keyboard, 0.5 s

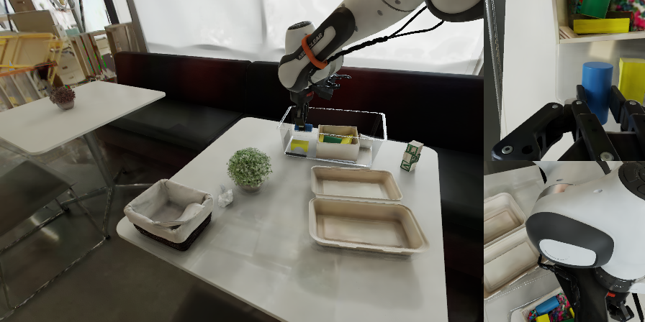R 187 446 857, 11 98 15, -35 18 -92, 29. Camera 523, -4 56 83, 100 8 0

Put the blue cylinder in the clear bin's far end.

> d3 f26 w5 x29
